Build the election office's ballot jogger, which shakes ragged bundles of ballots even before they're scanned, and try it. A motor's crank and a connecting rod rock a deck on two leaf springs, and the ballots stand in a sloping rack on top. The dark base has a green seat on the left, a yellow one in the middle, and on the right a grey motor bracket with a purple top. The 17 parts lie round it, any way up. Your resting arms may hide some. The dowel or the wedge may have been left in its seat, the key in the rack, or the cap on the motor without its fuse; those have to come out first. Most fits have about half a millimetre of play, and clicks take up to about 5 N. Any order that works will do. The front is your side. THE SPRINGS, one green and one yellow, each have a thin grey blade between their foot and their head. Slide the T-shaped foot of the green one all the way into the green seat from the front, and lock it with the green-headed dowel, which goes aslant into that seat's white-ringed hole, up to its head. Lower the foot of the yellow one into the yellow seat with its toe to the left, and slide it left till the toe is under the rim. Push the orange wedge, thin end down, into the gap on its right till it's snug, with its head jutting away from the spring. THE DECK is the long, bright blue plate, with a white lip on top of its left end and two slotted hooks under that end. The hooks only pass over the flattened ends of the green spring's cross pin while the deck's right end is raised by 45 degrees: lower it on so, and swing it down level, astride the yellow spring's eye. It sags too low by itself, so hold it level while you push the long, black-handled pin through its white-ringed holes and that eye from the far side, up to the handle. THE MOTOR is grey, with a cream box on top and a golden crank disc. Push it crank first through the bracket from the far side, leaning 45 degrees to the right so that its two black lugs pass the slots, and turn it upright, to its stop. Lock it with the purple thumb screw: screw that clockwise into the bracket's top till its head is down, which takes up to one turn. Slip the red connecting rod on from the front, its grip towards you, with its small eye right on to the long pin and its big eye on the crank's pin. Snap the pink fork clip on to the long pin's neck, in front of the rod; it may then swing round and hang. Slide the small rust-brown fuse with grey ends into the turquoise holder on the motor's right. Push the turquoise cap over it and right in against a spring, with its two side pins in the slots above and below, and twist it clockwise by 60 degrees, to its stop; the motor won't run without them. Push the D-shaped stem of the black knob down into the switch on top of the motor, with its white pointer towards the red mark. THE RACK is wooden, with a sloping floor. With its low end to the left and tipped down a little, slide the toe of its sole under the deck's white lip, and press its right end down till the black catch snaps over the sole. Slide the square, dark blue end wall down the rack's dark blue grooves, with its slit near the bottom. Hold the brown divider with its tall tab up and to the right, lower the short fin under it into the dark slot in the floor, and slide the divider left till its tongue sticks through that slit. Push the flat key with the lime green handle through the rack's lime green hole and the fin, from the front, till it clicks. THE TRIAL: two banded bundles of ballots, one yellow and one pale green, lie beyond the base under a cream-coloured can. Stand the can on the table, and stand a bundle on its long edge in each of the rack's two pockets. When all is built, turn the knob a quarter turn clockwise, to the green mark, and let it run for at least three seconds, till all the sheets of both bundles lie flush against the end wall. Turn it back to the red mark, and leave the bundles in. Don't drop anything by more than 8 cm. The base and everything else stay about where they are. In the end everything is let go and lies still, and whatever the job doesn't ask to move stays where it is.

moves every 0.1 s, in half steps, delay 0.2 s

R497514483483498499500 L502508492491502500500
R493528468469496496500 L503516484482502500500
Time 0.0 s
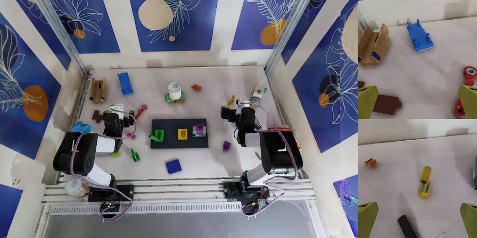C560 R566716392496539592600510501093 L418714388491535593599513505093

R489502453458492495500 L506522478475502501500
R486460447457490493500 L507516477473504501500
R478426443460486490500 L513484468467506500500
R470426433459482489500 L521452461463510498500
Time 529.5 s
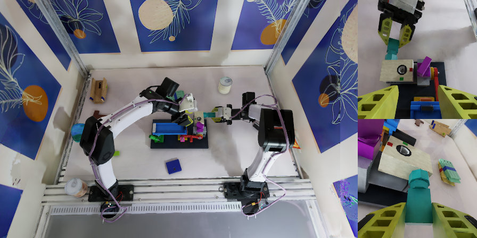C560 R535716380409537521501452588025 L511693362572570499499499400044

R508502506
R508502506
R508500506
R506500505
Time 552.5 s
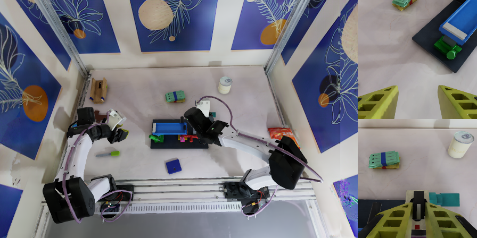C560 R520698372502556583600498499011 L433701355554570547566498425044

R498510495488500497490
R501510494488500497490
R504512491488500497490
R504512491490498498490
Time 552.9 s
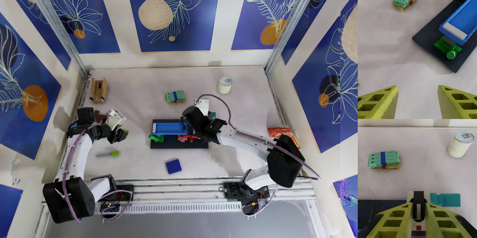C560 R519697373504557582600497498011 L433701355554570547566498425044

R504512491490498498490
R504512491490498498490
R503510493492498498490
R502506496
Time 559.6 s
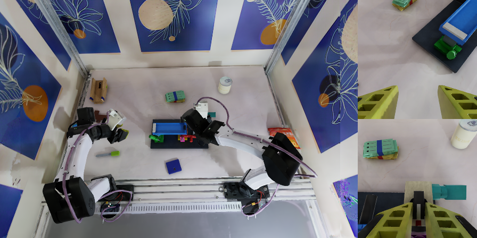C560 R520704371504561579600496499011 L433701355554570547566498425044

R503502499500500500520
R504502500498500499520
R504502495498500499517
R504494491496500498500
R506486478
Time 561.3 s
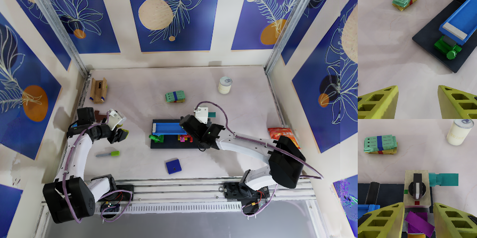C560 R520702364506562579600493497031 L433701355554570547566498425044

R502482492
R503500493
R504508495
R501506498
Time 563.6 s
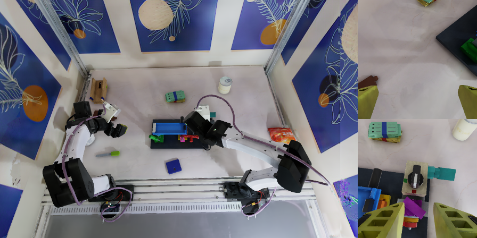C560 R521699360501571571599489509031 L423704367546572552576498436092

R520490492488486492500 L451500561503476504500
R520488492487484494500 L447500565503474504500
R524486491487484494500 L434504577501470503500
R524484491487482494500 L428506581502468501500
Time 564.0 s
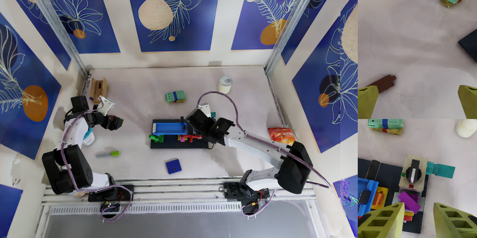C560 R523699359499575566598487516031 L416705376539573557583499444092

R520484490486480493500 L428504581504468502500
R520486490485480495500 L431504580504468502500
R526482488482474496500 L430504582504466502500
R530478483481470498500 L429504584504466502500
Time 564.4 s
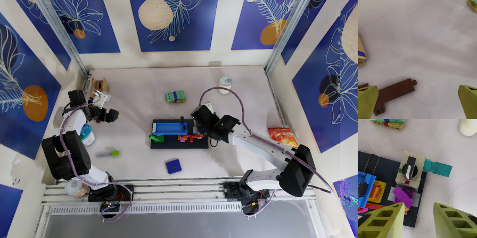C560 R526698358497579561597487523031 L406708387531574560590498456092

R531474481479464499500 L428506581504466502500
R529474481481460502500 L426506580504466500500
R526478482482456505500 L426508580504464500500
R523482480484454506500 L425508578506464501500
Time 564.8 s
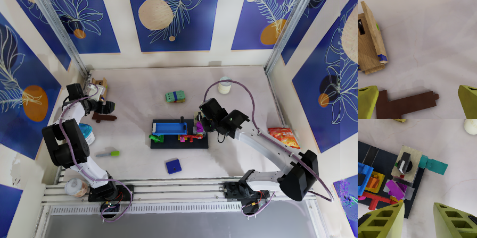C560 R530695358491584554594489533031 L397709399522574564595498469092

R519486483489452510500 L427508578506466501500
R517490484496450514500 L427508578506466501500
R516494485499450515500 L426506580506466501500
R521506483507448519500 L430512582506468501500
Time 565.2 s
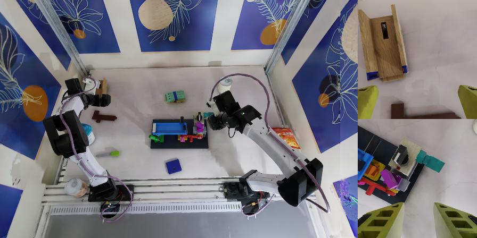C560 R536692358481587546588494547031 L387712410513574566599498484092

R526526482508444521500 L433516581508470502500
R517528484509452518500 L446516563506476501500
R513520491521452521500 L466522553505484503500
R513516495530452525500 L479522548505490503500
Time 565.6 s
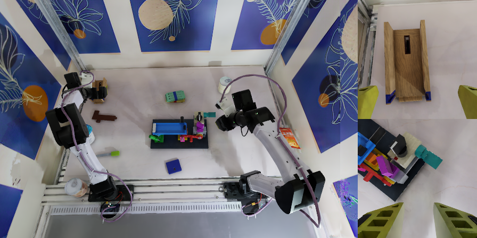C560 R544694357468585542580501560031 L379714422504572569600498496092

R512510497529462523500 L487516542505494503500
R512508499529468518500 L491514533505496503500
R503504499530472516500 L493510523
R508508497526478515500 L496508522
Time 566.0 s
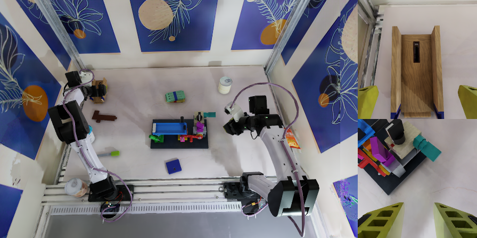C560 R550698355456580542572503570031 L376717427502572569600498500092

R510508498524482514500 L496508522
R503504499519486511500 L497508521
R501504498515490510500 L498506519
R500504496512492508500 L499504517
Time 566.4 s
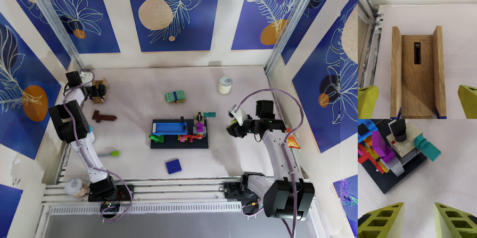C560 R553701355450574545568500574031 L375718428502572569600498500092

R503506495507496508500 L499502517
R504510495506498507500 L499502517
R503508495506498507500 L499502515
R498506495506496507500 L502502510
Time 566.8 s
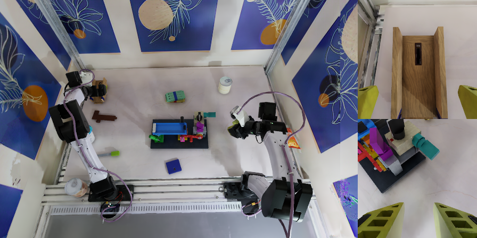C560 R554702355450573547568500574031 L375718428501572570600498501092

R495502497508494506500 L502500505
R493500497508492506500
R493500497508494506500
R493500497508494506500
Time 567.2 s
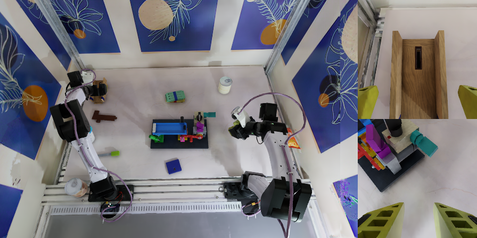C560 R555703355450573547569500573031 L375719430500571571600499501092

R495500497506494505500
R496496500505496504500
R497498501
hold
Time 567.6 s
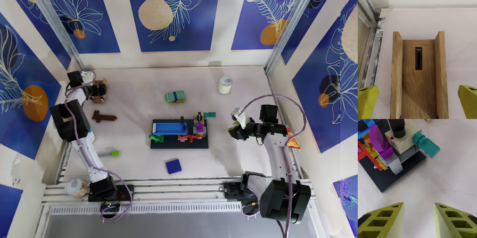C560 R555703354448571548567500574031 L375718430500570571600499501092

hold
hold
hold
hold
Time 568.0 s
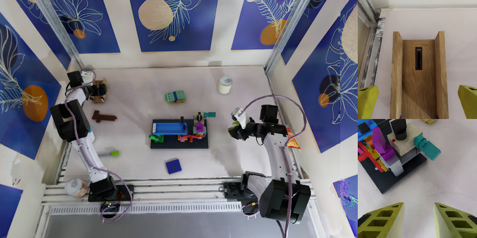C560 R554702354446569548566500575031 L375718430500570571600499501092

L499504502
L498506504
L498514508
L498522513
L499526517
L499524520
L500514518
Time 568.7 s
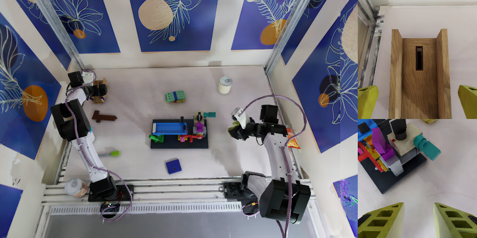C560 R554702354446569548566500575031 L375721431500571570600499501092

L502506519
L500504518
L500504518
L501508516
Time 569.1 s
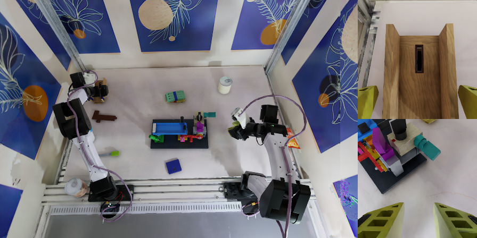C560 R554702354446569548566500575031 L375725433500571570600499501092

L500510513499500502500
L501508512
L500506509
L501504503
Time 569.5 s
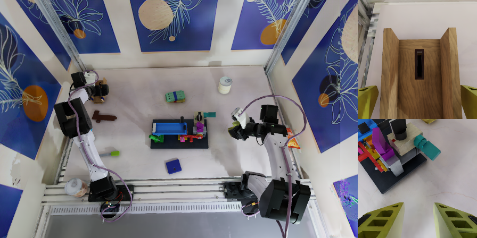C560 R554702354446569548566500575031 L374726435500571570600499501092

L502504501
L502504501
L502504501
L503504499
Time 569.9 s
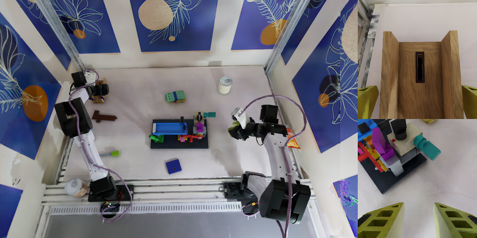C560 R554702354446569548566500575031 L374726436500571571600499501092

L501504498
L501504498
L501504498
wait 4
L501502498500500500460
L501502498500500500460
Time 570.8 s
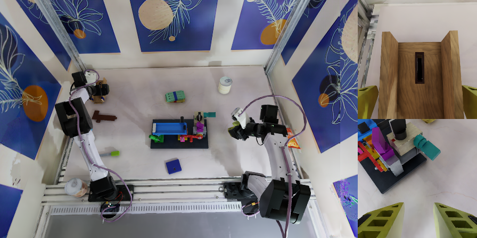C560 R554702354446570548566500575031 L374726436499571570600500501092

L501502498500500500460
L501502498500500500460
L499502497500500500460
hold
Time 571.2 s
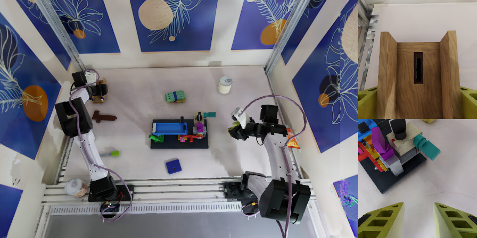C560 R554702354447570548566500575031 L375726436500571571600500501074

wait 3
L501498494496500498490
L502494490495500497490
L506474487493502497490
L509456486493504497490
L527434475493514497490
L544414468496522498490
L564402458498532499490
